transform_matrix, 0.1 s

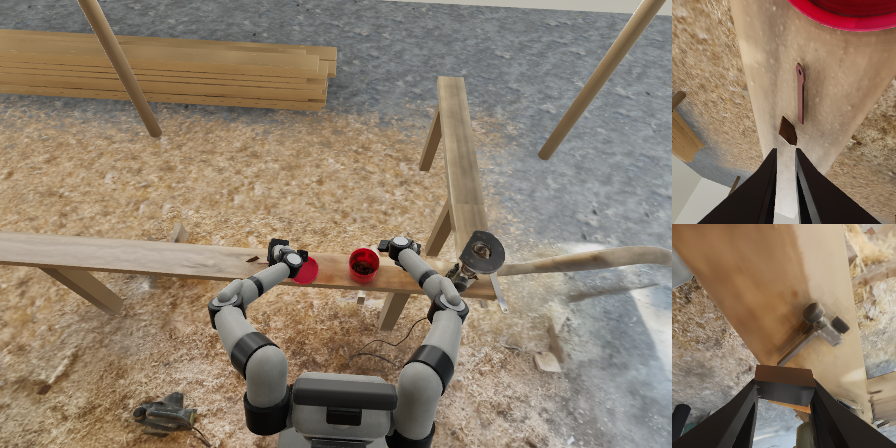R 535 -234 101, -2 -20 -98, 92 -38 6, 34. L 541 276 89, 28 42 -86, -95 -1 -31, 12. Camera -98 23 1357, 53 2 -85, 6 -100 2
right matrix: 0.381 0.924 -0.015 0.535 0.905 -0.376 -0.199 -0.234 -0.189 0.062 -0.980 0.101; gripper: 0.034
left matrix: 0.140 -0.951 0.276 0.541 -0.907 -0.011 0.422 0.276 -0.398 -0.309 -0.864 0.089; gripper: 0.012

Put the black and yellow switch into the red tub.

right matrix: 0.353 0.936 -0.008 0.538 0.923 -0.350 -0.157 -0.199 -0.150 0.048 -0.987 0.111; gripper: 0.000
left matrix: 0.140 -0.951 0.277 0.541 -0.907 -0.010 0.422 0.277 -0.398 -0.310 -0.863 0.089; gripper: 0.013
